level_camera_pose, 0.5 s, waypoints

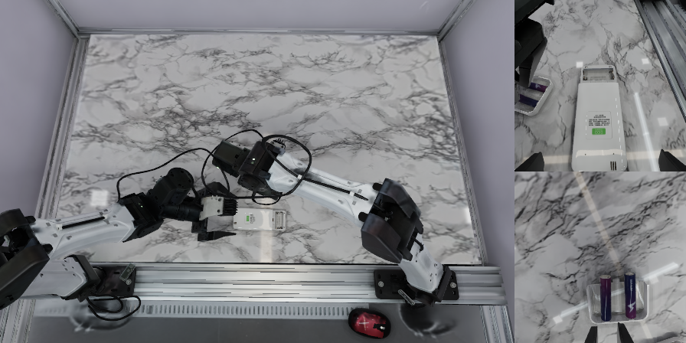R 18 815 226, 9 98 18, 91 -1 -41, 15. L -64 802 139, 84 54 -5, -6 -1 -100, 85. Camera 863, 0 95 30, 100 0 0
R505704307509598518591499459015 L484700285584554495494499400085

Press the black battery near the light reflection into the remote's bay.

R505705307510598518591498458015 L486703285585553496495500400085
